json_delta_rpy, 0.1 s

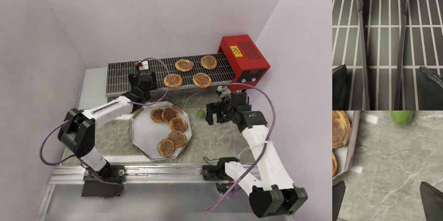R 240 -256 198, 61 25 -75, 30 -95 -7, 85. L 447 113 228, 95 14 -26, 14 -99 -1, 81. Camera -121 -3 856, 51 -1 -86, -1 -100 1

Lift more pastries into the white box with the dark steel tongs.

{"left": {"position": {"x": -0.9, "y": 0.5, "z": 11.4}, "rotation": {"roll": 0.2, "pitch": 0.1, "yaw": 0.0}}}
